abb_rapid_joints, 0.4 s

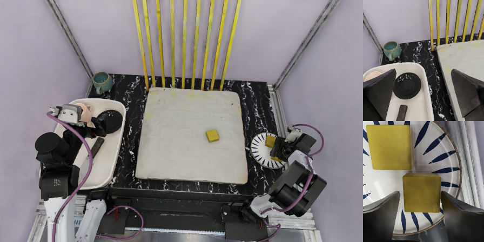R joints -39 91 47 -14 -13 -19, 287 -499 41, 54 -15 -83, -28 -96 -1, 62. L joints 9 38 59 -22 16 4, 259 307 390, 99 -12 -2, -12 -99 -6, 87. Camera -88 -7 985, 49 1 -87, 5 -100 2
T_ROB_R: MoveAbsJ [-38.5,91.5,47.3,-14.1,-12.7,-18.6], vmax, fine, tool0;
T_ROB_R: g_MoveTo 61.9;
T_ROB_L: MoveAbsJ [8.9,38.2,58.5,-22.1,16.2,3.6], vmax, fine, tool0;
T_ROB_L: g_MoveTo 87.2;

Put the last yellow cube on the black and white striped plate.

T_ROB_R: MoveAbsJ [-36.2,75.0,61.9,-43.6,-12.0,-17.6], vmax, fine, tool0;
T_ROB_R: g_MoveTo 62.1;
